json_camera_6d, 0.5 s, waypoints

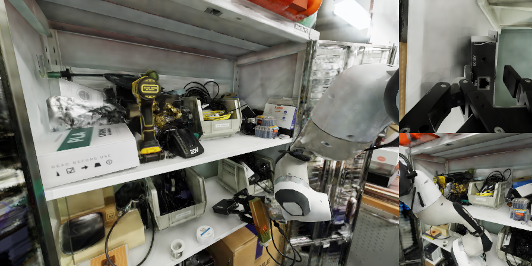R 136 312 690, -73 28 63, -26 -96 11, 42. Camera 490, 1 -98 -21
{"arm": {"position": [0.136, 0.312, 0.690], "rotation": [-0.633, 0.083, -0.770, -0.264, -0.958, 0.114], "gripper": 0.042}}

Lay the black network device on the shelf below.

{"arm": {"position": [0.139, 0.314, 0.692], "rotation": [-0.635, 0.088, -0.768, -0.262, -0.959, 0.107], "gripper": 0.042}}
